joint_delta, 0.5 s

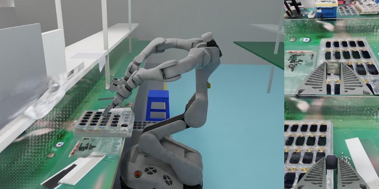R joints 11 -9 -115 -79 149 -14 -54, 385 78 106, 50 8 -86, 15 -99 0, 33. L joints -8 75 112 -123 -119 12 54, 361 285 142, 66 7 -75, 10 -99 0, 41. Base. Camera -193 1743 833, 19 -92 -34, -98 -20 0

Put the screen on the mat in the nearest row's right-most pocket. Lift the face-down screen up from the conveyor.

R500500500500500500500494 L500500500500500500500493 B475505500
